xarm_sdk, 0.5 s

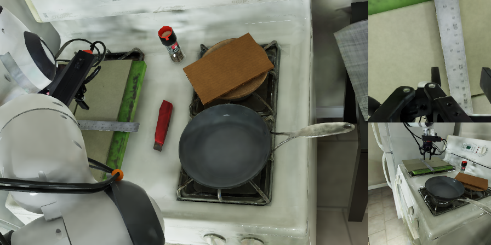R 660 245 110, -4 -1 -100, -90 44 3, 46. Camera 109 -230 901, 50 22 -84, -5 -96 -28
arm.set_servo_cartesian([659.7, 245.4, 109.8, 178.4, -1.6, -116.0])
arm.set_gripper_position(445)

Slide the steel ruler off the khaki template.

arm.set_servo_cartesian([656.7, 261.8, 107.5, 180.0, -0.1, -104.5])
arm.set_gripper_position(439)
